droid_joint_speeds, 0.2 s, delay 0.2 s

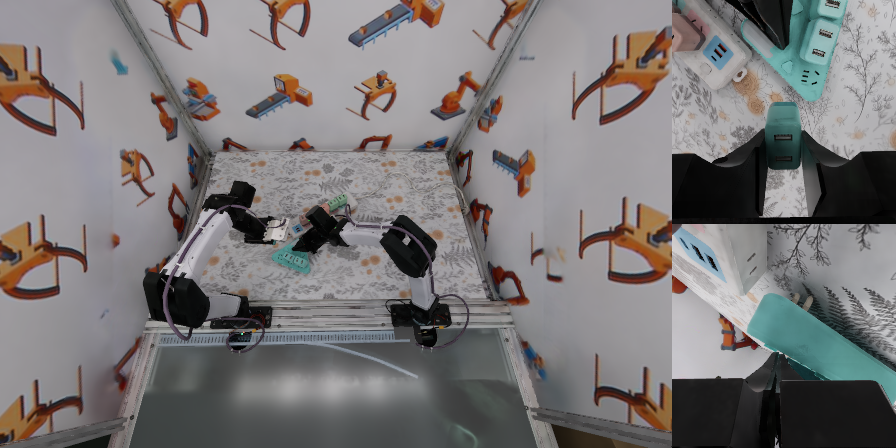R joints 53 113 68 -6 -16 102, 237 129 52, 15 64 -75, -64 -51 -57, 0. L joints -12 75 65 -71 26 91, 231 213 142, 5 -48 -88, -97 19 -15, 28. Camera -160 -4 943, 48 -2 -87, -2 -100 1

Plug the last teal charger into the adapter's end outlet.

[-0.01, 0.00, 0.00, 0.00, -0.01, -0.01, 1.00, -0.04, 0.03, -0.22, 0.19, 0.02, 0.07, 1.00]
